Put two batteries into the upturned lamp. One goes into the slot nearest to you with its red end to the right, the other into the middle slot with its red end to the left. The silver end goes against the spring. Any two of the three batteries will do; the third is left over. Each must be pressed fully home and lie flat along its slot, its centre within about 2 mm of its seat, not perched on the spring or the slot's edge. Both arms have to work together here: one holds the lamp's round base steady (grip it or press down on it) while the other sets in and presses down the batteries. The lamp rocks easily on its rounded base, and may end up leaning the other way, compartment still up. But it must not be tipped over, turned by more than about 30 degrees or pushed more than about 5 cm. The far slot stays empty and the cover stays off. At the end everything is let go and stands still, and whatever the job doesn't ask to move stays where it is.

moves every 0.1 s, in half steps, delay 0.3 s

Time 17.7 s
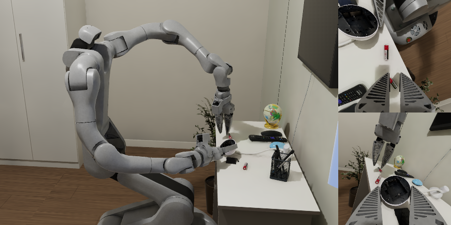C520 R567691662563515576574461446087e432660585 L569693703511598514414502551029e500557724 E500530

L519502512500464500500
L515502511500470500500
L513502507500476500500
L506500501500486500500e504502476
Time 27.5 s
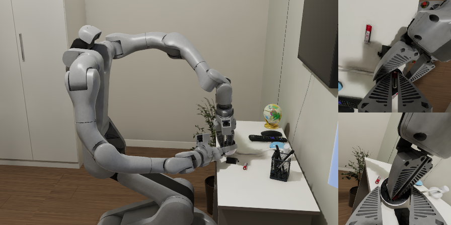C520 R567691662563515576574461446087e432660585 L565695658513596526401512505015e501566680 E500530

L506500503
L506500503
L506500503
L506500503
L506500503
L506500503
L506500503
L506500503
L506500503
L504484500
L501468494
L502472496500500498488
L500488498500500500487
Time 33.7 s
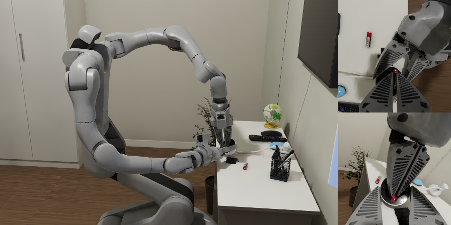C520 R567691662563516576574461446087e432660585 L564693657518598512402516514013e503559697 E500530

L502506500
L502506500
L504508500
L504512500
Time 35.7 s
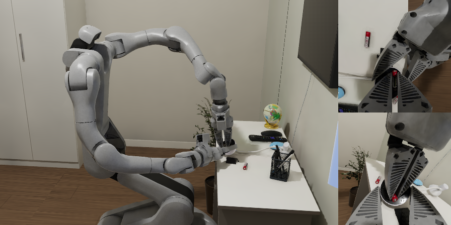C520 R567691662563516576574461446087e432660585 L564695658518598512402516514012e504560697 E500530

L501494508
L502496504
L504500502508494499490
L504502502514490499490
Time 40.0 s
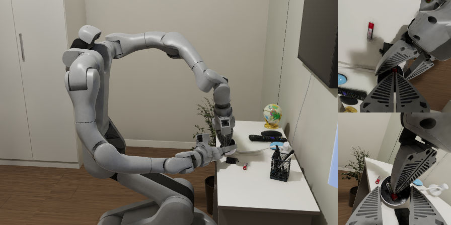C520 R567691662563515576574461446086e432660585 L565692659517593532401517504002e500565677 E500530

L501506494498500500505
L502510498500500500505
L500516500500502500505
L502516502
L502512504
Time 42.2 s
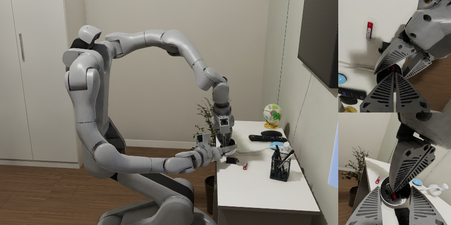C520 R567691662563516576574461446086e432660585 L564691660517593531401516505002e499562677 E500530

L508482566495530510500
L508500564495530510500
L501504538497518506500
L498514526497518506500
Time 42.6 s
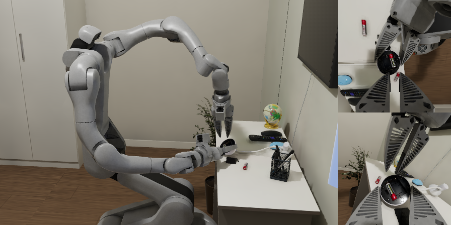C520 R567691662563516576574461446086e432660585 L564682670516596524404509527026e499549692 E500530

L500526526497524506500
L498526524497518506500
L499524516496514504500
L499524514498512504500
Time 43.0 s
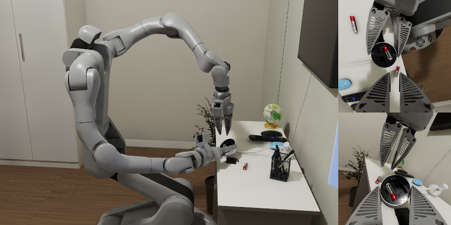C520 R567691662563516576574461446086e432660585 L564684678514597519409505542026e499547702 E500530

L497524512498510504500
L499520510498508502500
L499516508498506502500
L499516508498506502500
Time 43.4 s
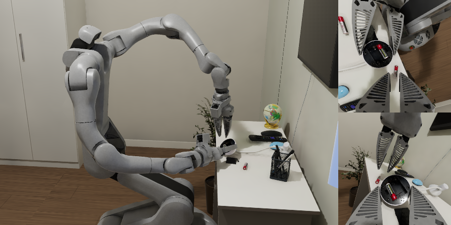C520 R567691662563516576574461446086e432660585 L564688681513598516414503550026e500549706 E500530

L499516510500506502500
L499516508500506502500
L499512506500506500500e503510514
L501508506e503508514
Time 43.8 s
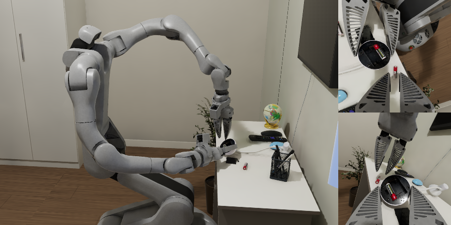C520 R567691662563516576574461446086e432660585 L564690682513598514416503553026e501550708 E500530

L496506502
L496504502
hold
hold
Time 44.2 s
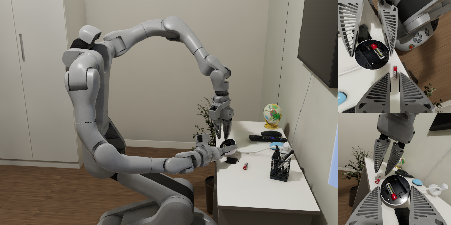C520 R567691662563516576574461446086e432660585 L564692683513598514417503556026e501551709 E500530

L498514502
L500524502
L502528502
L502524500
L502520500
L504512500
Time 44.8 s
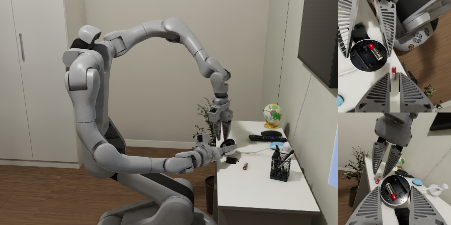C520 R567691662563516576574461446086e432660585 L563695684512598514417503556026e502553709 E500530

L502512502
L504512502
L502514502
L502516502
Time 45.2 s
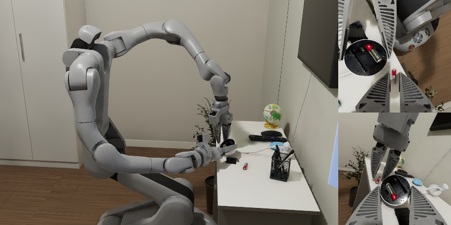C520 R567691662563516576574461446086e432660585 L563699683512598514417502556026e503556709 E500530

L502514502
L504508502
L504502502
L502502502500500500474
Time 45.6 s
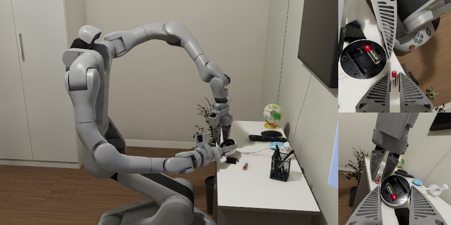C520 R567691662563516576574461446086e432660585 L563701683512598514417503556026e503557708 E500530

L502502502500500500474
L500502502500502500489
L500502500500502500489
L500500500500500500489
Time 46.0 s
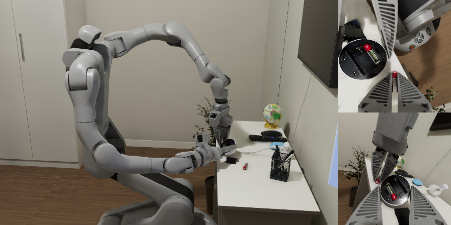C520 R567691662563516576574461446086e432660585 L564702683513598514417503556012e503558708 E500530

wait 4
L500460500508514497490
L500420500518528494490
L500408480522534494490
L497416470524534496490
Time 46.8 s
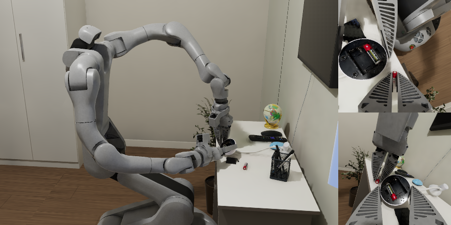C520 R567691662563516576574461446086e432660585 L564702684513598514417503556012e503558708 E500530

L490440455524534498490
L489458445522530498490
L490474453516522499490
L491486463510514499490
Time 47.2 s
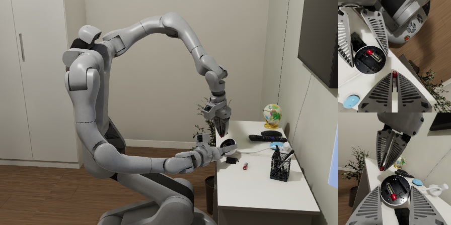C520 R567691662563516576574461446086e432660585 L563686681520594526433494574012e499546701 E500530

L493492466508512499490
L493496468508510499490
L492498473508508499490e488500457
L494498476506508499490e486498459
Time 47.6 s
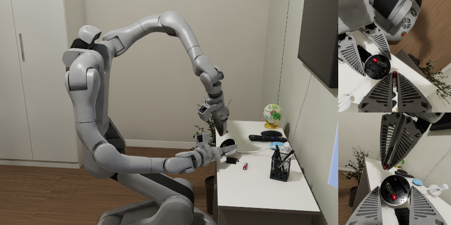C520 R567691662563516576574461446086e432660585 L560682673525591532444487582012e497544690 E500530

L496496480504506500490
L499496484504504500490
L497498486
L493500487502504502490
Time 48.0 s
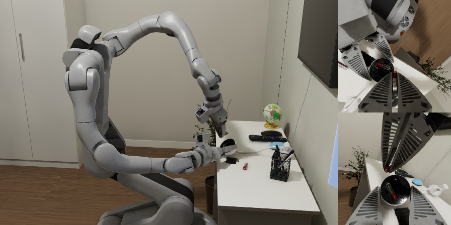C520 R567691662563516576574461446086e432660585 L559682668528590535449483584012e495545683 E500530

L493498485504504502490e485496471
L495498488e485496471
L501496490511540515490
L500498496521576532490
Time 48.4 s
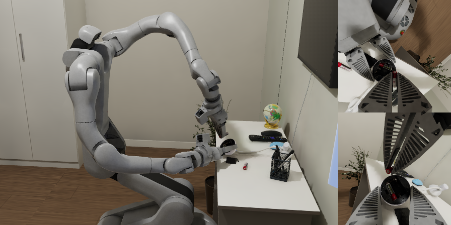C520 R567691662563516576574461446086e432660585 L558682666528589536451481585012e494545680 E500530

L496496500528588540490
L496498502528590540490
L496502500528590542490
L492502501528590542490
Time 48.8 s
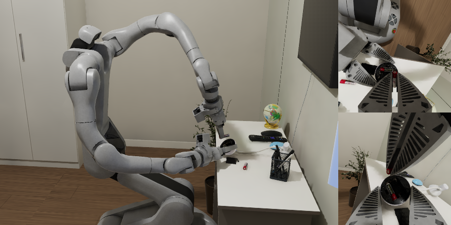C520 R567691662563516576574461446086e432660585 L558681665529589536488466593012e493546677 E500530

L490504495528592542490
L486504501528588542490
L486506503530588544490e515526507
L489506509534596547490e500498498
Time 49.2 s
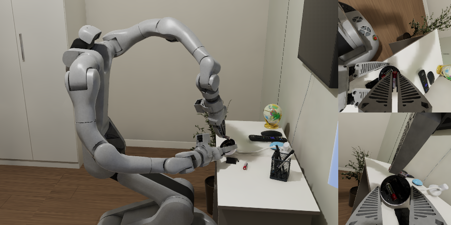C520 R567691662563516576574461446086e432660585 L559680667528589535556455569012e494551674 E500530

L489500511527574536490
L489490509523554528490e494490497
L488486505516534519490
L490488501509516509490
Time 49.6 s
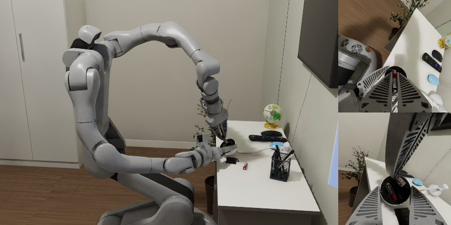C520 R567691662563516576574461446086e432660585 L560681667527590534587462532012e495554673 E500530

L498494496e502500502
L502498496e505504506
hold
hold
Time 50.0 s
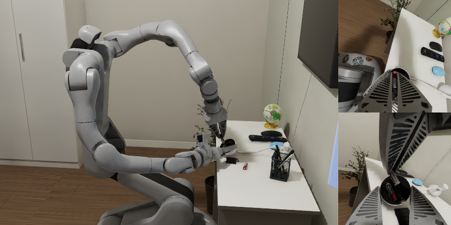C520 R567691662563516576574461446086e432660585 L558680668524590537595470512012e493552672 E500530

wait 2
L514516501504498500490
L524532504508496497490
L512528499506498499490
L508526497504498500490e482530459
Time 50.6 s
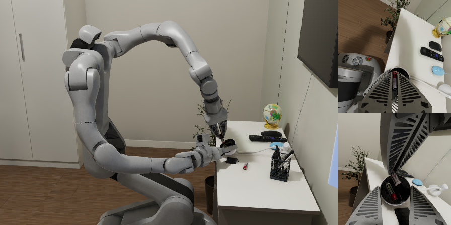C520 R567691662563516576574461446086e432660585 L559680668524589538594469512012e494554672 E500530

L514526499e480532460
L509518487
L505516490
L508518495
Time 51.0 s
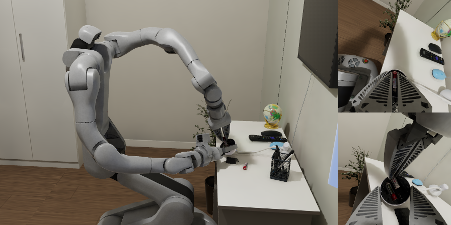C520 R567691662563516576574461446086e432660585 L563684671524587542594467513012e492560665 E500530

L506512495
L501510490
L503508488498502500490
L503506490
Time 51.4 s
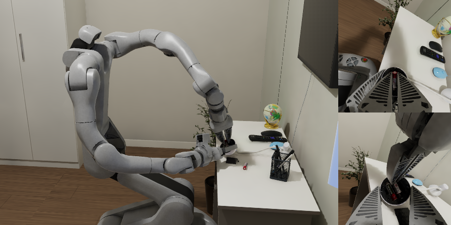C520 R567691662563516576574461446086e432660585 L565688669525587542594467513012e491564662 E500530

L504504496492506501490
L504506500486512501490
L506504503478514504490
L506504503472516504490
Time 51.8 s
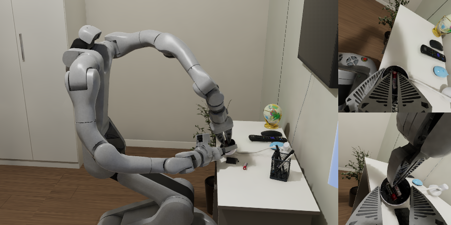C520 R567691662563516576574461446086e432660585 L565689668525587542594467513012e491565661 E500530

L506502501480512502490
L504498500490504501490
L504498498
L504498496
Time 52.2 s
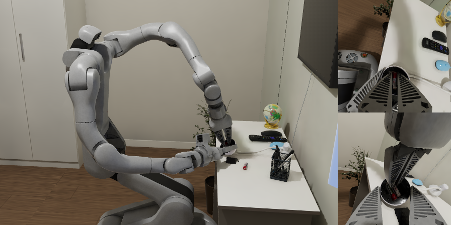C520 R567691662563516576574461446086e432660585 L566691669527592528595470507012e496555676 E500530

L504498496
L504498496
L504498498
L502498498
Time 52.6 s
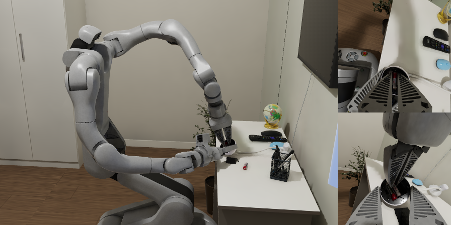C520 R567691662563516576574461446086e432660585 L566691669527594523596471506012e497552680 E500530

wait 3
L502500500500500500514
L502500500500500500510
L502500500500500500508
L504498502
L502498502
L502498504
L498484500
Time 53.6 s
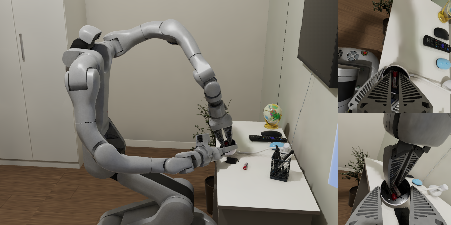C520 R567691662563516576574461446086e432660585 L566691668526594523596472506018e497552680 E500530

L492468495
L490476495502500500487
L490492501500500500487
L490502503
L490504501500498502506
L492504499500498502505
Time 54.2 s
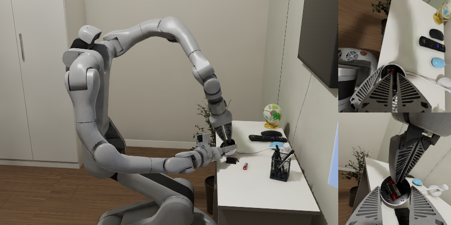C520 R567691662563516576574461446086e432660585 L567687667528593523595470505005e496549679 E500530

L490504499500498502505
L494510503500498502505
L500514504500500502505
L504516504500500502505
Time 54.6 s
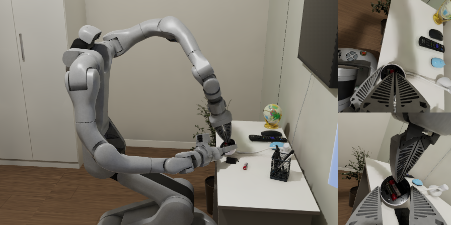C520 R567691662563516576574461446086e432660585 L566686667528593523595470506001e496549680 E500530

L504516502500500500505
L504512502500500500505
L504512502500500500505
L506512503500500500505
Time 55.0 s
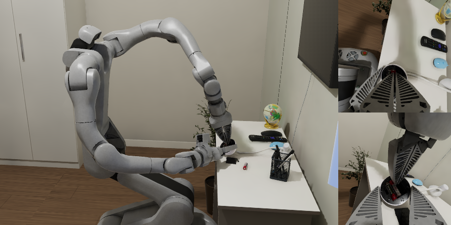C520 R567691662563516576574461446086e432660585 L566689668527593523595471506001e496551679 E500530

L504512504500500500505
L502508502502500500505e497504488
L500506502502500500505e497502488
L500504502500500500505
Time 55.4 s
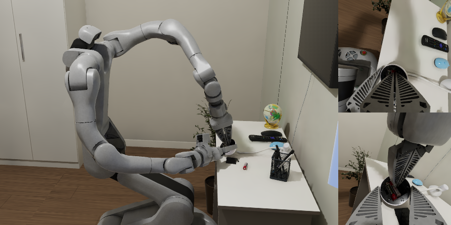C520 R567691662563516576574461446086e432660585 L567690668527593523595471506001e497552679 E500530

L500504502500500502505
L500504502500500502505
L500504502500500500505
L500504502500500500505
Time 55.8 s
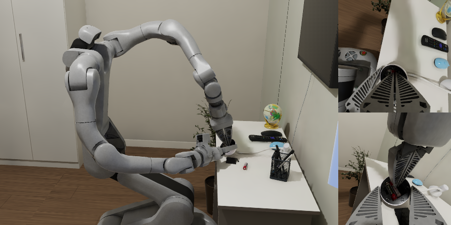C520 R567691662563516576574461446086e432660585 L567691668528593523595470506001e497553678 E500530

L500504502500500500505
R500500500500500500460 L486484497500500500505
L471464492500500500505
R500500500500500500534 L480450498500500500540
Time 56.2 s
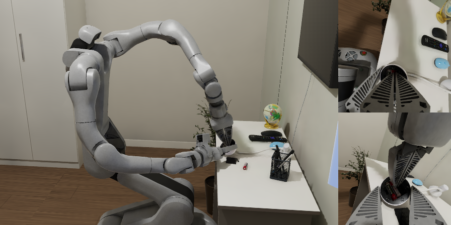C520 R567691662563516576574461446086e432660585 L567691668527593523595471506001e496552678 E500530

R500500500500500500534 L493448507500500498540
R500500500500500500529 L497448510500500500540
R500500500500500500506 L501448514500500500540
R484492481 L505448516502500498540
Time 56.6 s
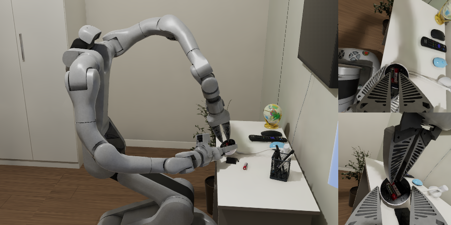C520 R567691662563516576574461446102e432660585 L563684667527594523596471506029e494547679 E500530

R469482463 L505448516502498498540e478462502
R460490453 L503466510500498500539e484474495
R462496461 L502486502500500500524
R469500469 L498498500500500500509
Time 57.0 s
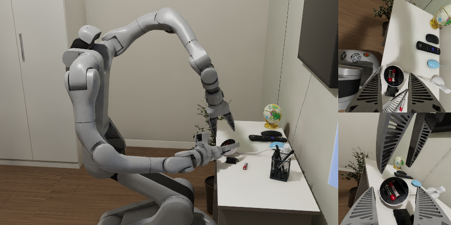C520 R565688660564514576574460446118e430660583 L563675669527593523595471506089e492540682 E500530

R480504482 L498502500
R485504485
R484500483
R484502483
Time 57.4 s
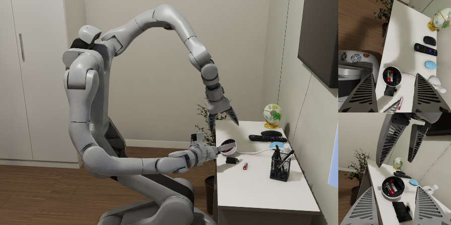C520 R559685654564515576574460446118e423661578 L563672670527593523595471506118e490537681 E500530

R487504485
R489504487
R489502489
R489502489
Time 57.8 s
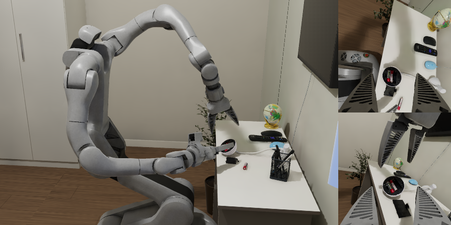C520 R557684651563515576574460446118e420660576 L563672670527593523595470506118e490537681 E500530

R491504489
R493506491
R495506494
R496504496
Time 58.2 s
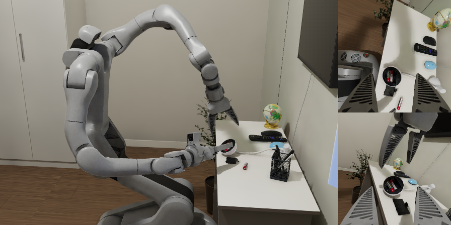C520 R556683649563515576574460446118e419660575 L563672670527593523595470506118e490537681 E500530

R498504496
R498506496
R498506496
R498506496
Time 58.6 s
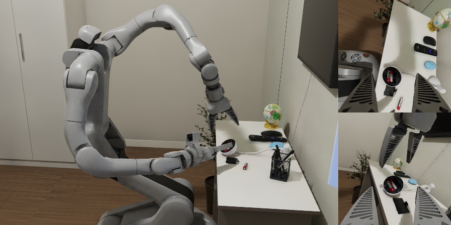C520 R555683649563515576574460446118e418660574 L563672670527593523595470506118e490537681 E500530

R498504498
hold
hold
hold
B496502500
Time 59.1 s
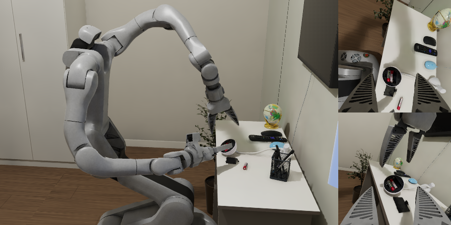C520 R555684648563515576574461446118e417660574 L563672670527593523595470506118e489537681 E500530

B492504500
B488506500
B485508500
B483510500
B483510500
B483510500
B487508500
B491506500
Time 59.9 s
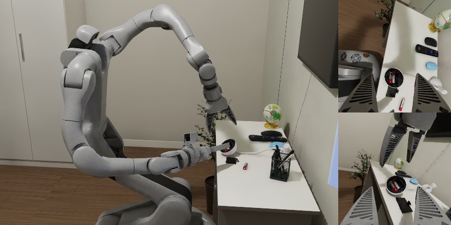C520 R552684650563515576574461446118e415660576 L560672672527593523595470506118e487537683 E500530

B494504500
hold
hold
hold
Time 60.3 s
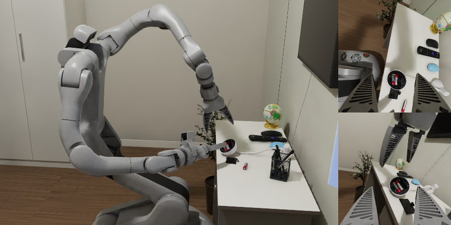C520 R549684652563515576574461446118e412660578 L558672674527593523595470506118e484537685 E500530

hold
hold
hold
hold
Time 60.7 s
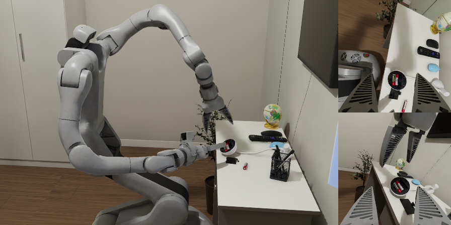C520 R549684652563515576574461446118e411660578 L557672674527593523595470506118e484537685 E500530

hold
hold
hold
hold
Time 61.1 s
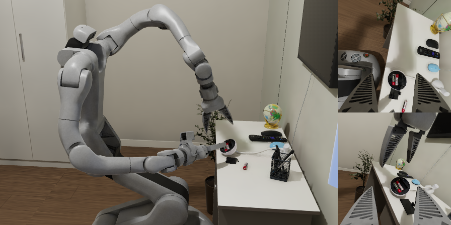C520 R549684652563515576574461446118e411660578 L557672674527593523595470506118e484537685 E500530

hold
hold
hold
hold
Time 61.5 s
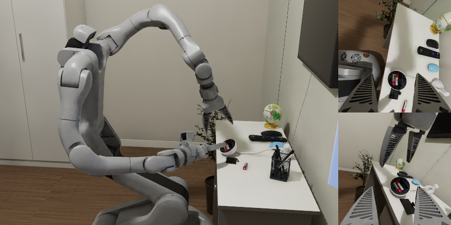C520 R549684652563515576574461446118e411660578 L557672674527593523595470506118e484537685 E500530

done
